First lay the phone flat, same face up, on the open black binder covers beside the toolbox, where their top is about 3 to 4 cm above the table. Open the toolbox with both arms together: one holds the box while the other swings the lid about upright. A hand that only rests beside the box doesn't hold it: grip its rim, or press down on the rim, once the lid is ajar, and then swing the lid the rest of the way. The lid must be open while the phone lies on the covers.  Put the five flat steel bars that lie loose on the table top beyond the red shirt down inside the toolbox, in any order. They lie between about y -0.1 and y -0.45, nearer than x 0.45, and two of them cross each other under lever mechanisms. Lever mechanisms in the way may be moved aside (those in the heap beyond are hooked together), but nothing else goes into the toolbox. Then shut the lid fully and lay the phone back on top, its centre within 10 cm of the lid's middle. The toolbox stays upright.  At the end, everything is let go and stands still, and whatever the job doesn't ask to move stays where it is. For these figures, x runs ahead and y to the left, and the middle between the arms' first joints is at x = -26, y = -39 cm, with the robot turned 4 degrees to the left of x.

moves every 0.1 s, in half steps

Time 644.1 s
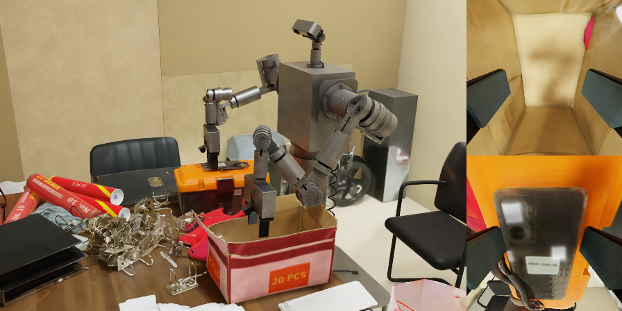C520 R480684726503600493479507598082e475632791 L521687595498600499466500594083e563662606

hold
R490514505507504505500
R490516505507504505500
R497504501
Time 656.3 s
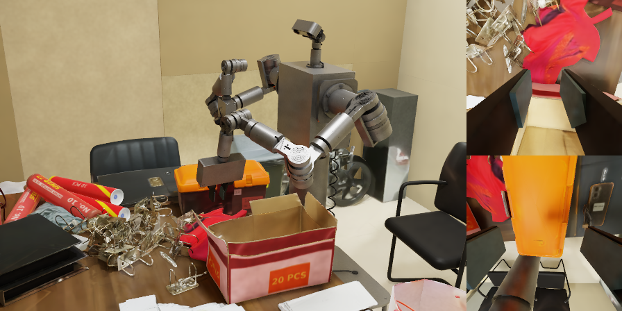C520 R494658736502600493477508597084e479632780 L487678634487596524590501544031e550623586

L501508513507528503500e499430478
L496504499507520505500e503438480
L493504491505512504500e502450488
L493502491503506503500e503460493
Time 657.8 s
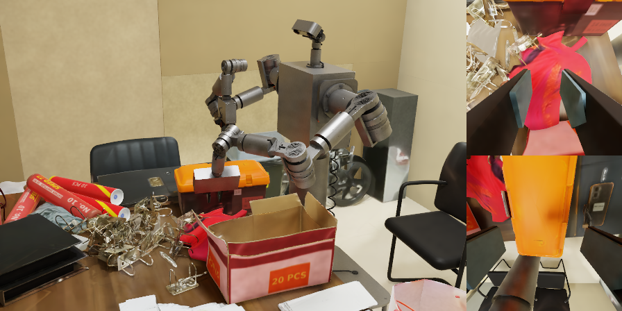C520 R494658736502600493477508597084e479632780 L484689658490582557598498520031e548624589

L490566659550506508500e489582558
L488560643545500510500e495578560
L487554617537494509500e499568555
L489542586526490505500e502552546
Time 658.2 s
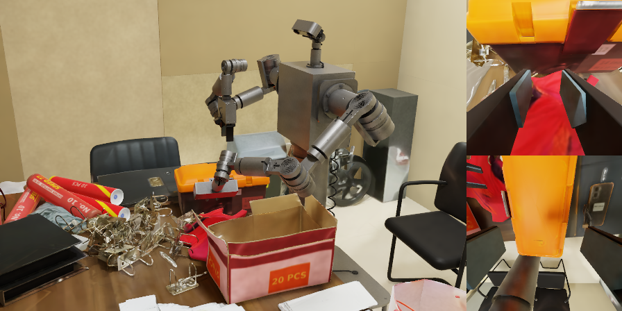C520 R494658736502600493477508597084e479632780 L480701685483559579598500521031e546639600

L495526549514494503500e503530527
L500512517e500510511
hold
hold
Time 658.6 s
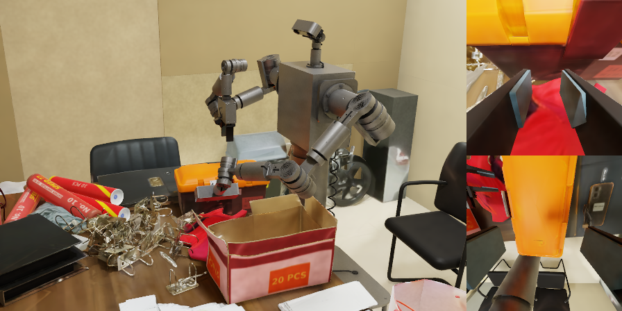C520 R494658736502600493477508597084e479632780 L481704690482556581598499522031e546643605

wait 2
L494508528502500501500e494506523
L484522577506500502500e479512569
L486522589506500500500e477510579
L498508544e491504537
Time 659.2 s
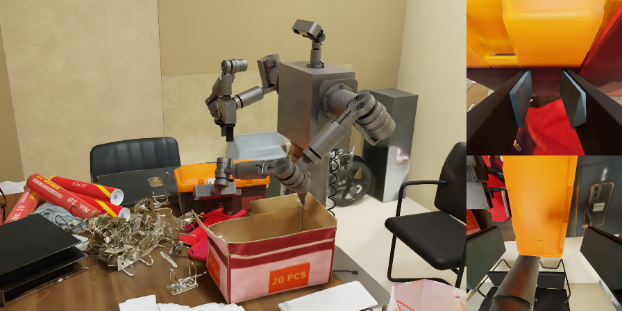C520 R494658736502600493477508597084e479632780 L478706702481553583597500522031e543645615

L503490537e494500521
L500502513
hold
hold
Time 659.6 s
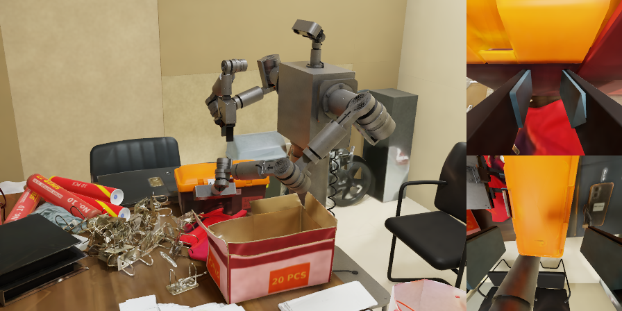C520 R494658736502600493477508597084e479632780 L478707703481554582597500523031e543645615

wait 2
L498488499
L500476500
L500476500
L499474502
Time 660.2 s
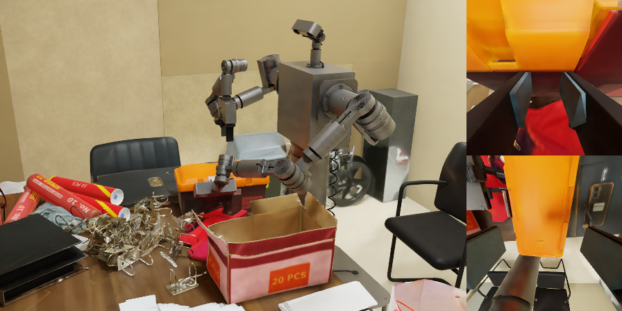C520 R494658736502600493477508597084e479632780 L478704703482554582597499522031e543644613

L499474502e509510493
L499472502e508512495
L500472506
L500472504
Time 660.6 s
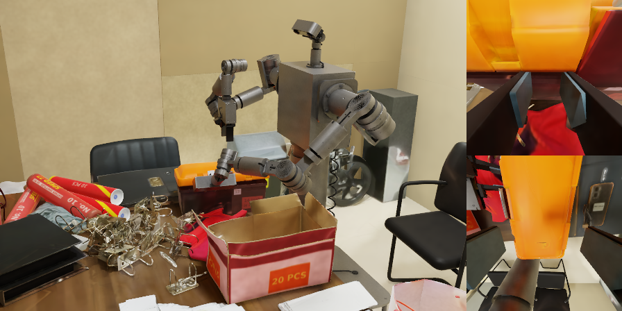C520 R494658736502600493477508597084e479632780 L478698703481554582597499523031e544645612

L498472506
L497474509497500501500e502508507
L496474511e504512512
L497476514498500499500
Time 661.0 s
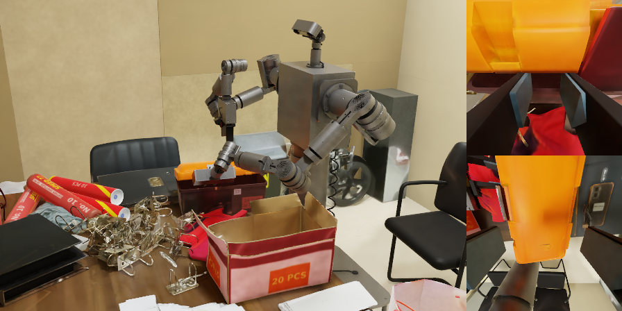C520 R494658736502600493477508597084e479632780 L477692705481555581597499523031e544645613

L497476514496500499500
L498474512
L498472512497500501500e502512518
L498476512496500500500e504520525
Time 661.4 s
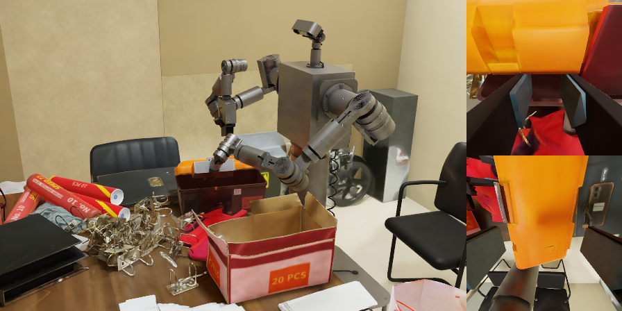C520 R494658736502600493477508597084e479632780 L477687707481558579597500523031e543643615

L496476516
L496476516498500499500
L496476516496500499500
L496476518e495506530
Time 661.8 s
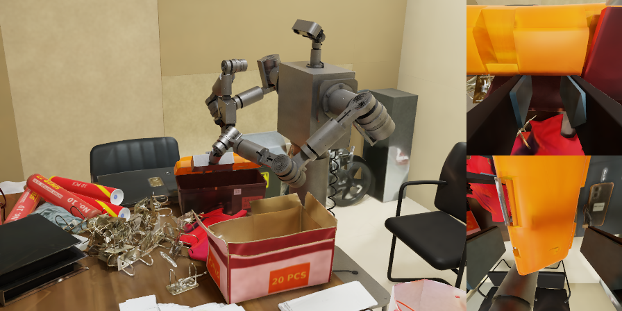C520 R494658736502600493477508597084e479632780 L476682710482559578597500523031e541642618

L497484509e503518531
L500484513498500499500
L499480515
L496476518497502501500
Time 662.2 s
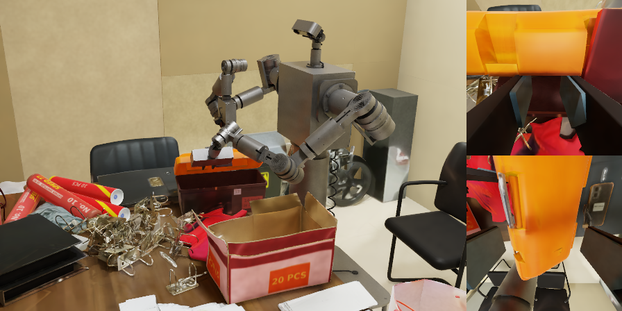C520 R494658736502600493477508597084e479632780 L475678713482560578597500523031e541643622

L496478516496500499500e491492524
L498484510e496500522
L498492506
hold
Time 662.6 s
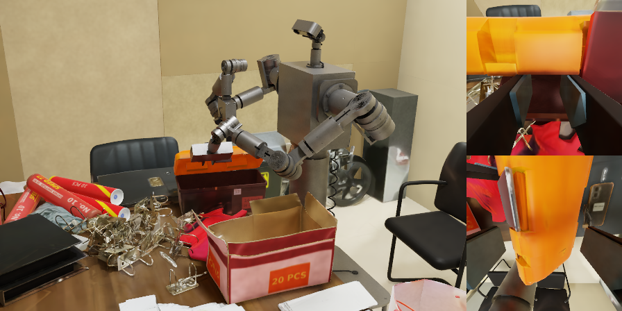C520 R494658736502600493477508597084e479632780 L475675715482562577597500523031e540642625

hold
hold
R514514490510500497500e511500483
R547542472529500496500e534498442
R567556463540500500500e555496416
